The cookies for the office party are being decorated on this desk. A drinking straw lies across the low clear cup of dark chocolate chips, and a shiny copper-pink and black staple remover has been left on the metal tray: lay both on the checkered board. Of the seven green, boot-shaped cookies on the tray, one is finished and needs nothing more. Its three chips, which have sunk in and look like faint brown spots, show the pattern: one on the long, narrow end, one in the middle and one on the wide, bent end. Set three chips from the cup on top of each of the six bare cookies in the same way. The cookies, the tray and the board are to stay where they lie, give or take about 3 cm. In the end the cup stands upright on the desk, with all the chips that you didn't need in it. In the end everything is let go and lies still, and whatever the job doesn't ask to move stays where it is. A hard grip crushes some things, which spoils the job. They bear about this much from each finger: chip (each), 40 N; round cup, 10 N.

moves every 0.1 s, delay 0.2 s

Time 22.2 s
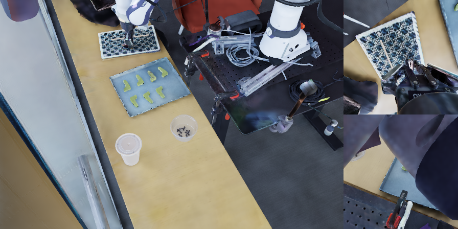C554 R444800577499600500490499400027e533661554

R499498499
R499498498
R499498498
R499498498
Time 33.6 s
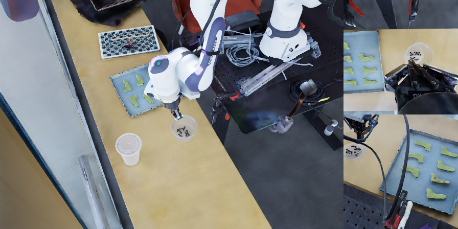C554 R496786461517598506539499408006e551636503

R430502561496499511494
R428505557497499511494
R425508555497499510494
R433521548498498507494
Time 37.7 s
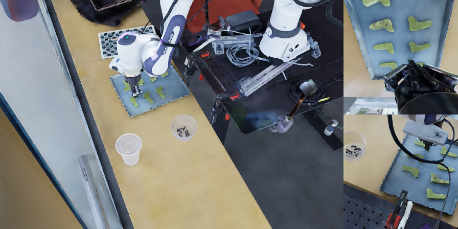C554 R454803497500600500539500408006e534656518

R500500501500500500512
R500499501
R501492501
R502486501
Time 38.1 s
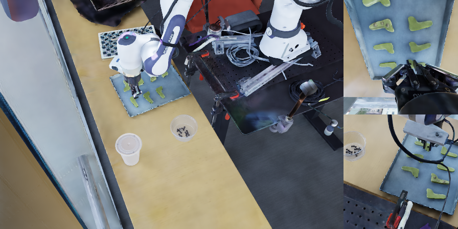C554 R454803497500600500539500408019e534656518

R503476500
R505467499
R518456487500503499493
R534448476500507498493
R554454459501512497500
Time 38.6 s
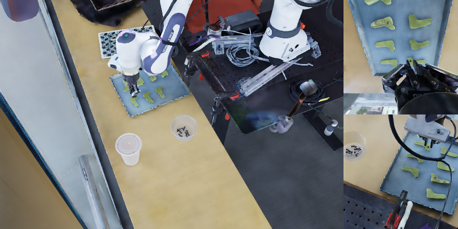C554 R451798496498600499539500408016e536652517

R569463448501517497500
R578475441501521497500
R579483442501524498500
R576488446501526499500
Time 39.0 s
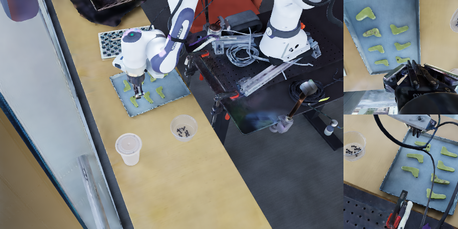C554 R464789479499600499526499403012e542643511

R572489448501526499500
R568489451501524499500
R565488452501521500500
R555490460501515500500
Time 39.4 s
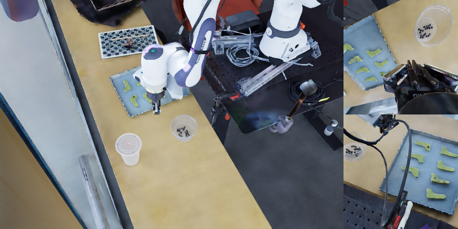C554 R484789459500600499502499400012e551638499

R547493469501510500500
R533497483501506500500
R522501494501504500500
R512502502501503500500
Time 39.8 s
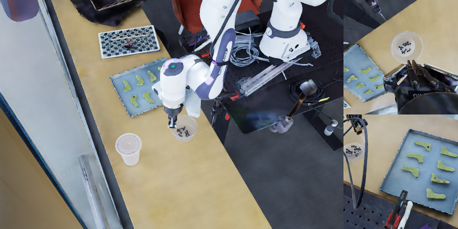C554 R499789444500600499491499400012e558636491

R506503506
R504503507
R503503506
R504501505
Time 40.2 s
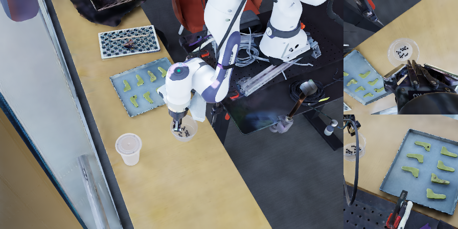C554 R501790444500600500490500401012e559637489

R504500504
R503499503
R503499503
R503498503
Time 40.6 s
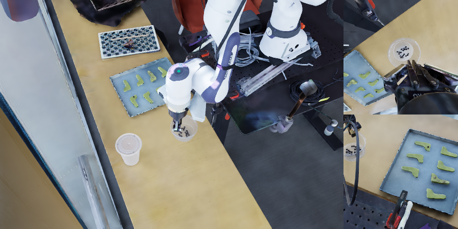C554 R501791444500600500489500401012e559637489

R503498503
R503498502
R502498502
R501497501
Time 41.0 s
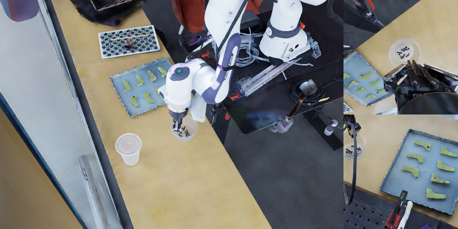C554 R502791445500600500487500401012e559637488

R500497501
R500497501
R500497501
R501497500
R501498500
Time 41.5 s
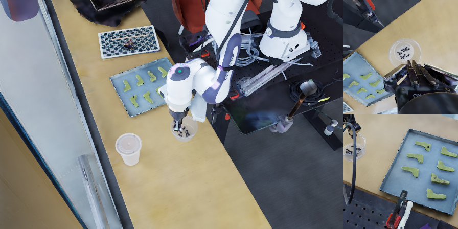C554 R502791445500600500488500401012e560637488

hold
hold
hold
hold
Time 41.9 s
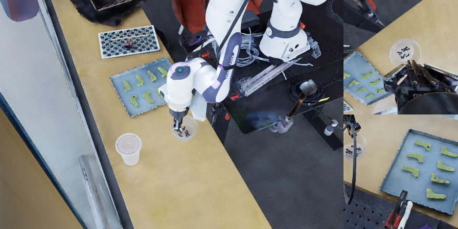C554 R502790445500600500488500401012e560636489

R506506501496500500500
R511512502492500500500
R516520503489500501500
R517525505488500501500
R511528501491501501500
R505529496494501500500
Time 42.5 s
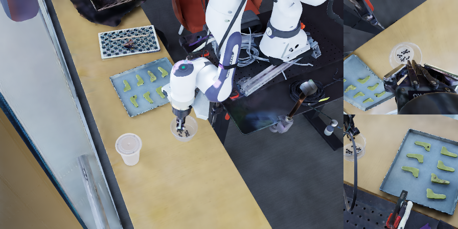C554 R506794446499600492489492401012e557637491

R500525491497501500500
R498520487
R495515487
R494511488
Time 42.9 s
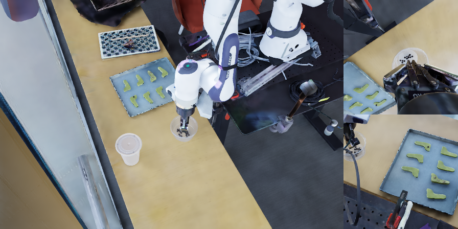C554 R509799447499599489488489401012e554639493

R493510489
R494509490
R495511491
R495512491
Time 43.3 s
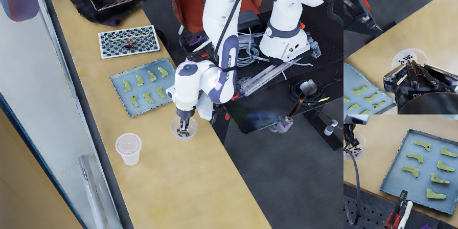C554 R508800446499599489488489401012e553641492

R496513492
R496512494
R496510494
R496508494
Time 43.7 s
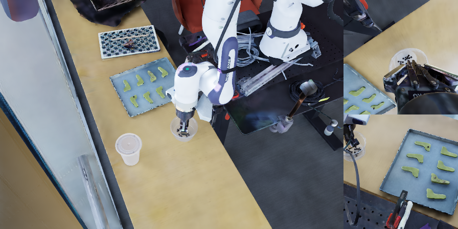C554 R508801446499599488488488401012e553642492

R496507494
R497506494
R497507495
R497508496
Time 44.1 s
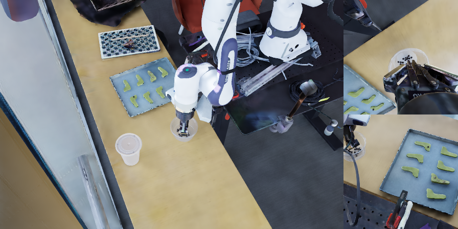C554 R508802445499599488488488401012e552643491

R498508497
R498508498
R499507498
R499506498
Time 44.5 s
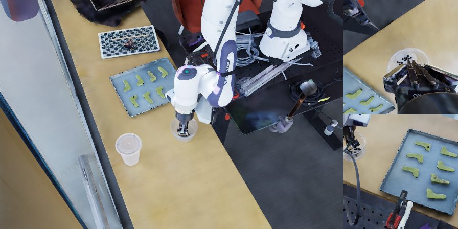C554 R508804445499599488488488401012e552645491

R499504498
R499503498
R499502498499500500488
R499502499500500500488
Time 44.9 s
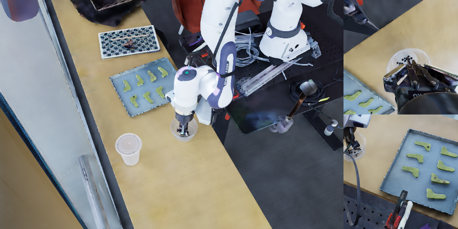C554 R507805445499599488488488401012e551646491

R499502499500500500492
hold
hold
hold
